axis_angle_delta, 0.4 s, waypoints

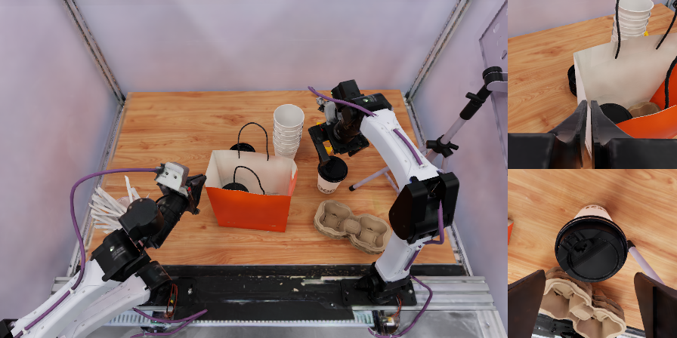R 348 -202 170, 28 13 -95, 37 -93 -2, 85. L 212 163 284, 90 -44 -5, -44 -90 3, 3. Camera -166 22 945, 52 2 -85, 0 -100 -2

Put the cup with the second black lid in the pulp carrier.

right position: 0.1 0.2 -0.9; rotation: -0.45 0.42 -0.79 2.7; gripper: 8.5
left position: -0.1 0.0 -0.9; rotation: 0.86 0.46 -0.22 2.3; gripper: 0.3
